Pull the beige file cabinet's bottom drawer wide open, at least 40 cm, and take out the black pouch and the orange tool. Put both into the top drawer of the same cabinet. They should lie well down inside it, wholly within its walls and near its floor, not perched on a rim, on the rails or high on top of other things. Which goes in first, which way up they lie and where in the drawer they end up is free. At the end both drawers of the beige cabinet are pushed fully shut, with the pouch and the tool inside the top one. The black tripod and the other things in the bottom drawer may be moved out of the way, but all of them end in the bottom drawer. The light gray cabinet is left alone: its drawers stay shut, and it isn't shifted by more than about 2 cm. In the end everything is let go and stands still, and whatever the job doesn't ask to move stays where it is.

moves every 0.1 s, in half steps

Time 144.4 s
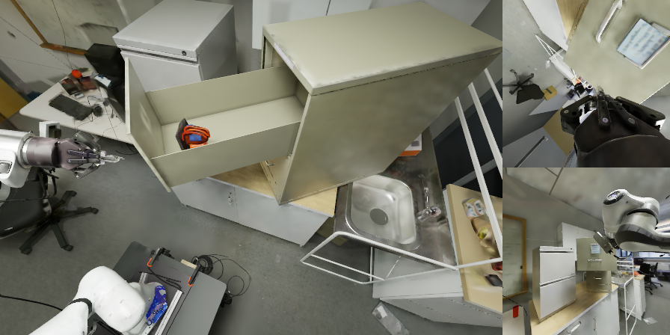C556 R408621338591538517520424561000e347647218

R517518544483452465500
R516518541485454466500
R516514529488464473500
R519512524489468475500e513530452
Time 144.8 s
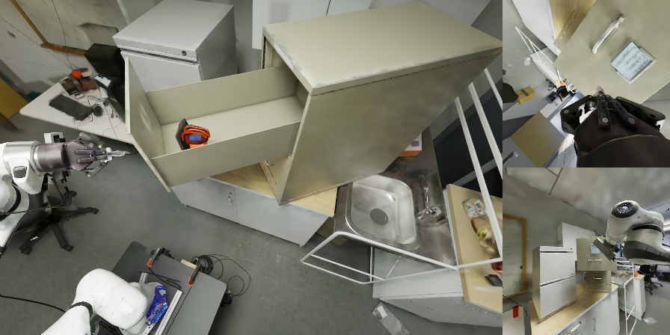C556 R408623345591527532499426567000e350650211

R519508520491472479500
R520504518490476481500
R520504513492478482500
R517504510493480484500
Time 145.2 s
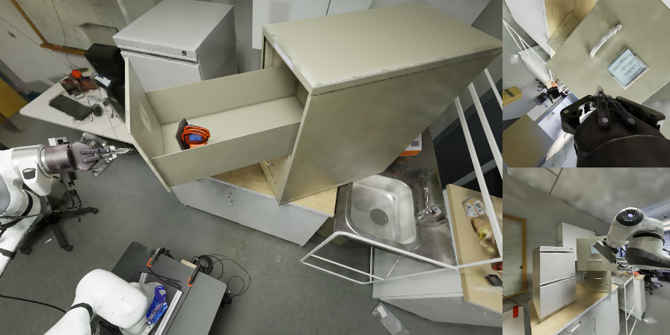C556 R409624349589522539488427568000e351651209

R517504510493482487500
R519504511493482487500
R521504512493482487500
R518504508493484487500
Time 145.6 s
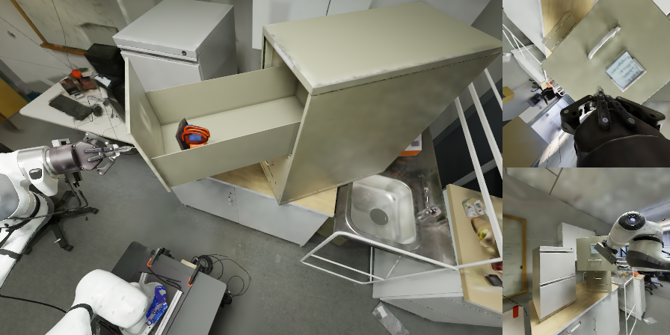C556 R410624351588520543483428568000e352651208

R515504502494488490500
R511502497496490491500
R509502496495490493500
R509500496495490493500
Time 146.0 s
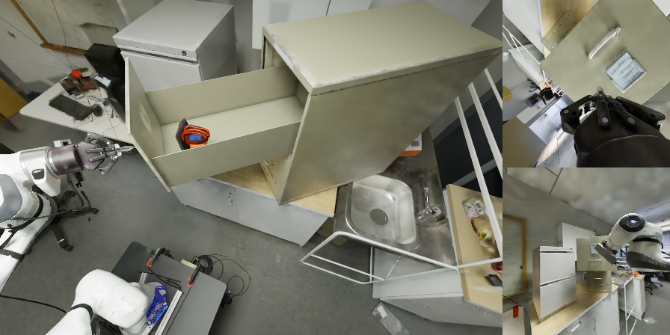C556 R411624352588519544481429568000e352652207

R509502496495490493500
R509502496497492494500
R505504496497494496500
hold
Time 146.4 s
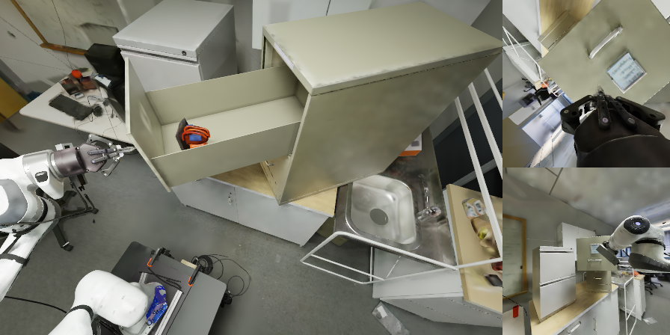C556 R412625351586518547477430568000e353653205

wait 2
R501498503
R501498503
R501498503
R501498503
R501498503
R501498503
R501498503
R520498509
R539498517
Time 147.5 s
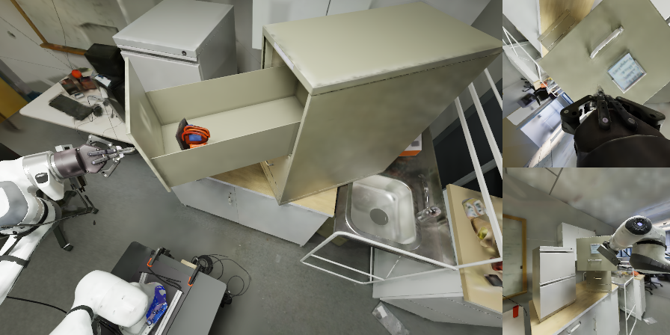C556 R413625351586517548476431568000e353653205

R558498523
R571500528
R581502532
R589502534
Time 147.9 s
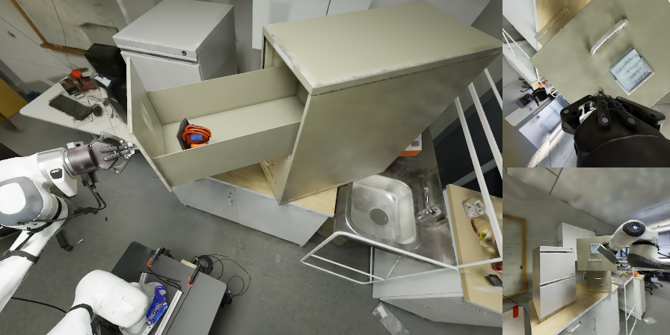C556 R420624354586517549475431568000e354651207

R578502528
R595504530
R608504533
R611504535501506503500
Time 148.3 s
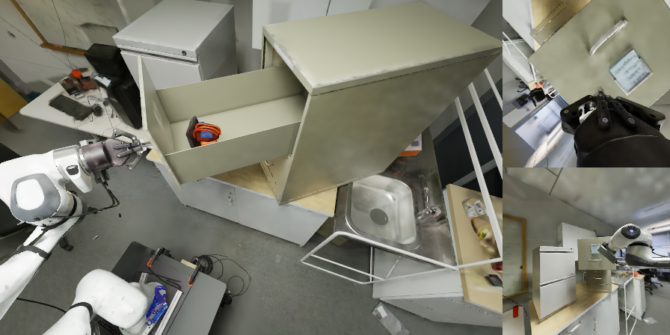C556 R429624357585516550473432568000e355648210

R621504538501506503500
R626504541503508504500
R626504541503508504500
R629506540503508504500
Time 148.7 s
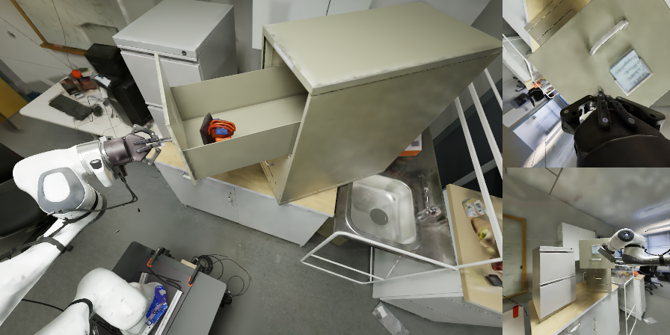C556 R442624362585516550473432568000e357643216

R631506541503506506500
R628506542503506506500
R629506540503506506500e531454584
R631506541504508505500e534456588
